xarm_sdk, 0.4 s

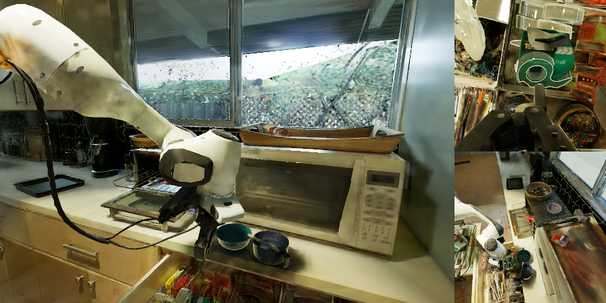R 475 -272 47, 3 23 -97, 96 27 10, 43. Camera 37 -594 433, 86 48 -18, 49 -87 0
arm.set_servo_cartesian([475.5, -271.7, 47.3, 174.1, -12.3, 107.2])
arm.set_gripper_position(412)

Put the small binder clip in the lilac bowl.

arm.set_servo_cartesian([515.2, -234.5, 102.2, 178.4, -6.4, 99.2])
arm.set_gripper_position(285)
